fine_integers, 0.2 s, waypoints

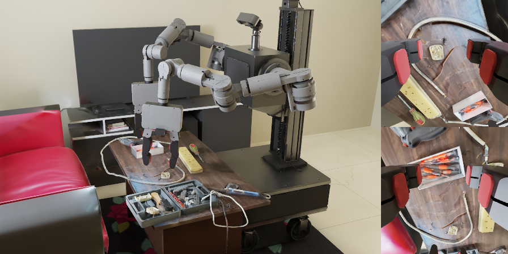R 474 -245 108, -1 -1 -100, -99 17 1, 106. L 512 76 87, 6 -5 -100, 86 -50 8, 106. Camera 936 1683 870, -32 -88 -34, -94 34 0
47407,-24545,10836,20147,-23972,-8,10600,51248,7579,8744,26555,15269,451,10583

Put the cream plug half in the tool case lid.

47493,-24652,10844,20160,-24001,-31,10579,49343,5892,8548,25819,16705,315,10583
